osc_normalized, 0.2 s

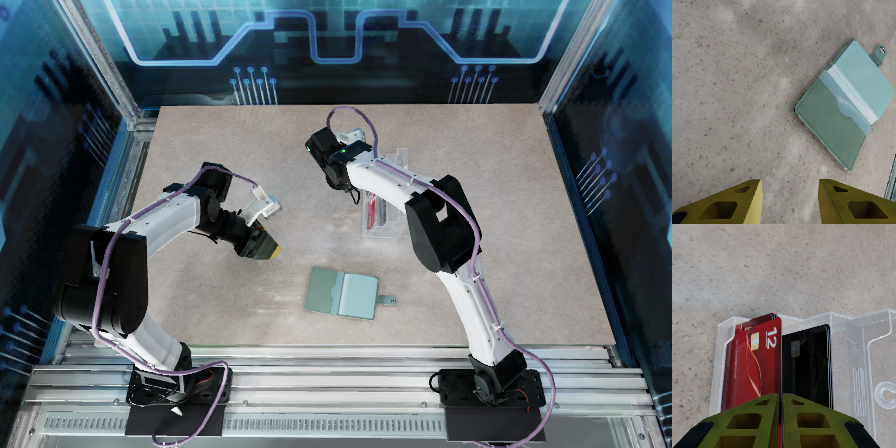R 483 -85 79, 59 -41 -69, -1 -86 51, 1. L 271 134 92, 0 -69 -73, -75 -48 46, 29. Camera -169 -12 933, 51 1 -86, 1 -100 -1

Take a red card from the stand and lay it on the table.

[0.001, -0.002, 0.022, -0.001, -0.005, -0.001, 1.00, 0.000, 0.000, 0.000, 0.000, 0.000, 0.000, 0.40]
